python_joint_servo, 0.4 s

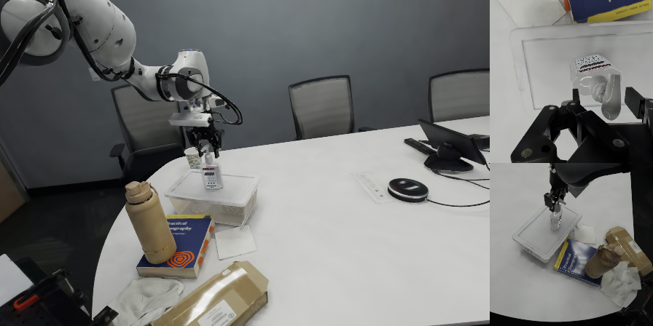R joints -3 46 9 -81 -9 127 -4, 729 53 251, 0 0 -100, -20 98 0, 60. Camera 118 -541 634, 72 52 -46, 54 -84 -10
arm.servo_j([-0.058, 0.801, 0.166, -1.410, -0.165, 2.213, -0.068])
arm.gripper.move(0.060)

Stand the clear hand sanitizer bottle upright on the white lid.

arm.servo_j([-0.061, 0.758, 0.172, -1.404, -0.158, 2.159, -0.074])
